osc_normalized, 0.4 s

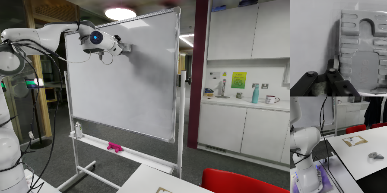R 712 -100 827, 96 27 -1, 3 -7 100, 55. Camera -167 -781 668, 86 47 -20, 47 -88 -1

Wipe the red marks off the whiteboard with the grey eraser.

[-0.094, -0.259, 0.122, 0.000, 0.000, 0.000, 0.67]
